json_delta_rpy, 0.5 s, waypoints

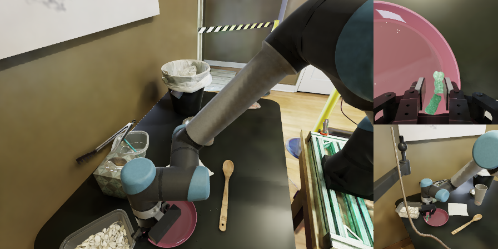R 552 379 32, 0 0 -100, 27 96 0, 22. Camera 346 562 637, 33 -73 -60, -92 -39 -3

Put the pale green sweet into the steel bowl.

{"arm": {"position": {"x": -1.9, "y": -4.3, "z": -2.8}, "rotation": {"roll": 0.0, "pitch": 0.1, "yaw": 0.0}}}
